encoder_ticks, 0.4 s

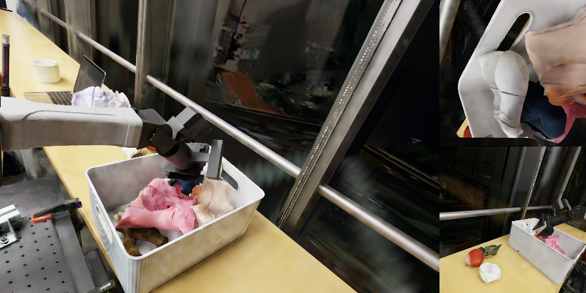R joints -1 137 129 -39 -17 51, 603 66 156, 66 27 -70, -46 -59 -67, 50. Camera 281 -387 560, 62 62 -49, 77 -60 22
2031,3611,3519,1609,1859,2634,50

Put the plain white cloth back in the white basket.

2031,3613,3519,1609,1856,2634,50
